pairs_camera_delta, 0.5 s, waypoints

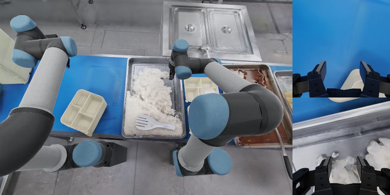R 172 -154 987, -1 37 93, -22 90 -37, 39. L -483 -180 825, -1 37 93, 99 -11 5, 53. Camera 944, 1 -37 -93

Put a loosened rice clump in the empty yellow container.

R: position x=+176 y=+62 z=-72 rotation rx=+0.3 ry=-1.5 rz=-3.6 grip=-39 | L: position x=+0 y=+0 z=+0 grip=+1
